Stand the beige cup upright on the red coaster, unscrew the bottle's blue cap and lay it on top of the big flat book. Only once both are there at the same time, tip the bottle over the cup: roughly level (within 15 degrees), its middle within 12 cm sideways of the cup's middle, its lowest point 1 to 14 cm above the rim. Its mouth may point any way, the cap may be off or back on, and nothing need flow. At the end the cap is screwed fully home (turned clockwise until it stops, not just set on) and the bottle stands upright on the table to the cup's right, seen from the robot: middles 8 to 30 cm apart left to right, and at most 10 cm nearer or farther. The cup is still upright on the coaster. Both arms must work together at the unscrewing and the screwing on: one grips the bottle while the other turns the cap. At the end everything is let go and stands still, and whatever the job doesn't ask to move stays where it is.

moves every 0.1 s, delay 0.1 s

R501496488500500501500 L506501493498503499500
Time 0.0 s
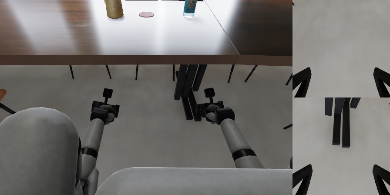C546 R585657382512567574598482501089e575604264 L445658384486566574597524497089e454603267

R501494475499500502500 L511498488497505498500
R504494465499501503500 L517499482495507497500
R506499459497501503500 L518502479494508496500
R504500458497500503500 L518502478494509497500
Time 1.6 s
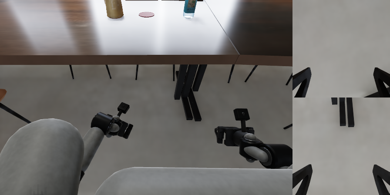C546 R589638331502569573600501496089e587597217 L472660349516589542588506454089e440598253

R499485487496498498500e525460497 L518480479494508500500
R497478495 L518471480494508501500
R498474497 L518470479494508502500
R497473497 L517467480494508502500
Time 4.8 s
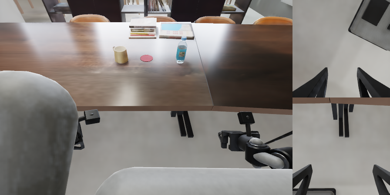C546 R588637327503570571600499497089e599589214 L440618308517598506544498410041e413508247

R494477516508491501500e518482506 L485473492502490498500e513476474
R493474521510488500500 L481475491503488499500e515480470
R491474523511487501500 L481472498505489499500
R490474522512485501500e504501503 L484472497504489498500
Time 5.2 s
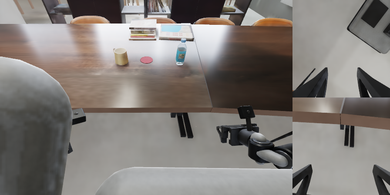C546 R586630335490560580599501512089e605586216 L436612305518598512557499418041e419501238

R489476519511485501500e503502503 L483476489502488498500
R485479514510485503500 L484477489503489498500
R483482510509484503500 L484476490503489498500e519490470
R479488503507482502500 L484478488503488498500e519493469
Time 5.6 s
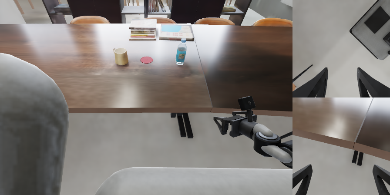C546 R579620342467545583593501537089e607584217 L429603299519597518571499430041e426494228

R477492499506482501500 L482477489504488498500
R476494497505482502500 L480479488504488498500
R476496495504482503500e505499504 L480482484503488498500
R476496495504482503500e505500506 L481484483503488499500e521498474
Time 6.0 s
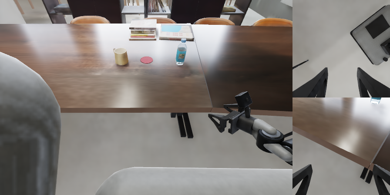C546 R571616342448538577583500556089e609582219 L422597294518596523581499441041e431492219

R475495496504482504500 L482485483504488498500e521500474
R476492498504482504500 L482486484505489498500
R475492498504481503500 L480487482504489499500
R475493497504481503500 L482490480504488499500
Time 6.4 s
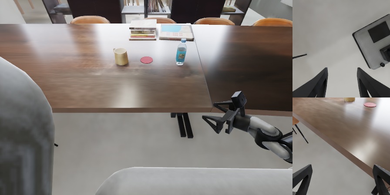C546 R561613341428529563566501575089e611581224 L414593287515594529589500455041e438491211

R476492498504482504500 L482491480504489499500
R476492498504482505500 L482492480504489499500
R476491497504481504500 L481492481504489499500e517504484
R477490498503482504500 L483493480504489498500e516505485
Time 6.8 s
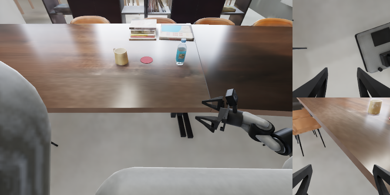C546 R551611340413520544545501589089e614580233 L407591278511593535595500469041e443490205

R477489499503482504500 L482492481505489499500
R477489499503482505500 L482492481505489499500
R478489499503483506500 L484493481504490499500
R486491501502489504500 L490495489503494500500
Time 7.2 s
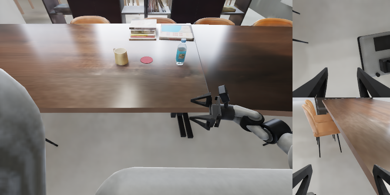C546 R542607339403513521521501598089e613581242 L399590270507591540599500484041e447491201

R488493501502491503500 L492495491503495500500
R487495498501491503500 L492495492503495500500
R487496497501491503500 L490495489503494500500
R489496498501492502500 L493496492503495499500
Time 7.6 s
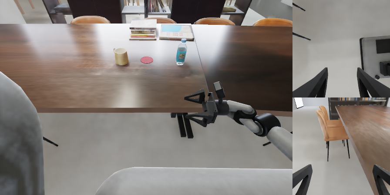C546 R537605339401508510510500599089e610583248 L396589266503591542600500491041e449492199

R494497499501495501500 L497496497503498500500
R495498498500496501500 L498496498502499500500e506505495
R494500497500496501500 L497497497502498500500
R493500497500496501500 L495497495502497500500
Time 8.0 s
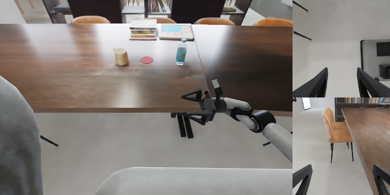C546 R535604339400506504504500600089e609585251 L394588264502589545600500495041e451492197

R493499498500495501500 L495498493501497500500
R494499498500495501500 L495497494502497500500
R495500498500497501500 L497497497502498500500
R497501498 L499497499
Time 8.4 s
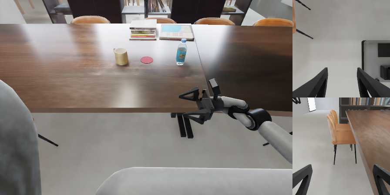C546 R534603339400505500500500600089e608585252 L392588262500589545600501498041e451493197

R498502497 L501497501
R498502497 L501498501
R498501497 L501498502
R498501497 L501498502
R499501498 L501498501
hold
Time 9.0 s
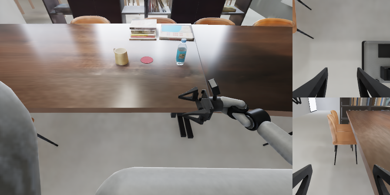C546 R533604339400505500500500600089e608586252 L392588262500589546600501498041e451493196

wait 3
B505501497
B510501494
B515501492
B518502491
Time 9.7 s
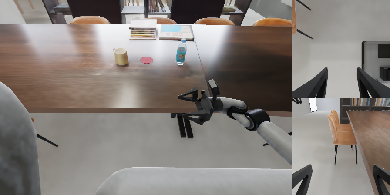C546 R534604339400505500500500600089e608586253 L392587263500589546600501498041e452493197

B519502490
B519502489
B519502489
B519503489
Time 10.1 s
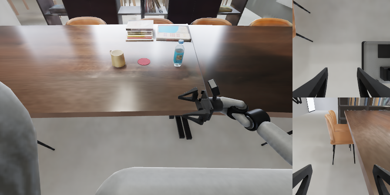C546 R533604339400505500500500600089e607586253 L392587263500589546600500498041e451493197

B519503489
B519503489
B519503489
B519503489
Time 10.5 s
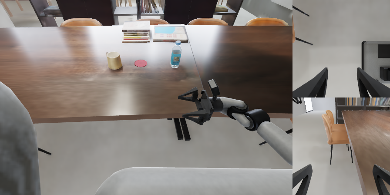C546 R533604341400505500500500600089e606586254 L391588265501589546600500498041e450493199

B519503489
B519503490
B519503490
B519503490
